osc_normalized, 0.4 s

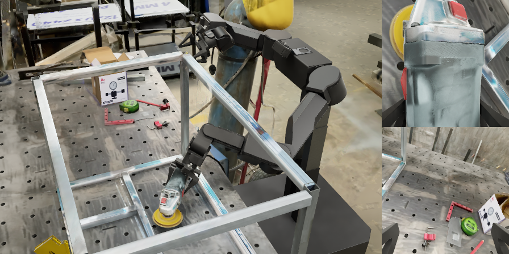R 425 -225 366, 95 -1 -33, 9 -95 29, 99. L 642 287 101, 60 23 -76, 72 -57 40, 67. Camera 996 1425 1175, -28 -78 -56, -94 34 0

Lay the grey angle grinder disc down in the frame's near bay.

[0.000, 0.000, 0.000, 0.000, 0.000, 0.000, -0.98, -0.005, 0.006, -0.091, -0.009, 0.015, -0.004, 0.48]
